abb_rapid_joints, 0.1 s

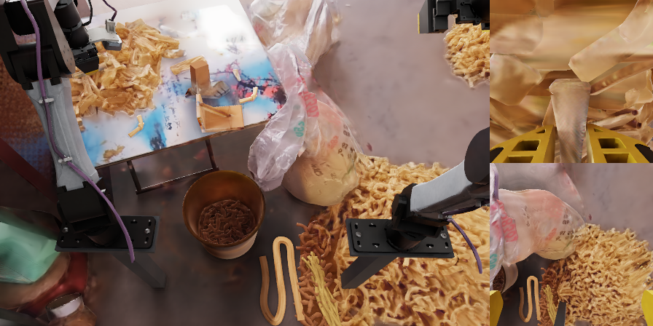R joints -12 77 99 -82 -5 -12, 279 -355 317, 50 -1 -87, 1 -100 2, 93. L joints 15 136 122 -79 -1 76, 435 435 64, -5 0 -100, -87 -50 4, 17. Camera -244 0 718, 51 2 -86, 2 -100 -1
T_ROB_R: MoveAbsJ [-11.8,76.9,98.7,-82.2,-5.0,-11.8], vmax, fine, tool0;
T_ROB_R: g_MoveTo 93.0;
T_ROB_L: MoveAbsJ [15.5,136.4,122.4,-78.7,-1.0,75.5], vmax, fine, tool0;
T_ROB_L: g_MoveTo 16.9;

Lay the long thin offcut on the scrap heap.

T_ROB_L: MoveAbsJ [15.5,136.4,122.4,-78.7,-1.0,75.6], vmax, fine, tool0;
T_ROB_L: g_MoveTo 57.3;
